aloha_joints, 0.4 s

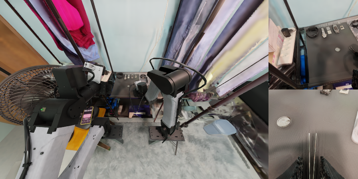R joints 31 110 27 53 5 4, 361 2 20, 79 35 -50, 41 -91 0, 22. L joints -2 23 46 -48 0 12, 202 181 280, 90 -4 -43, -13 -97 -19, 94. Camera -96 -4 564, 64 3 -77, 3 -100 -2
[-0.035, 0.409, 0.801, -0.832, 0.005, 0.207, 1.00, 0.533, 1.928, 0.469, 0.933, 0.084, 0.063, 0.24]

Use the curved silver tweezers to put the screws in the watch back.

[-0.035, 0.409, 0.801, -0.832, 0.005, 0.207, 1.00, 0.546, 1.606, 0.557, 0.491, 0.097, 0.080, 0.67]
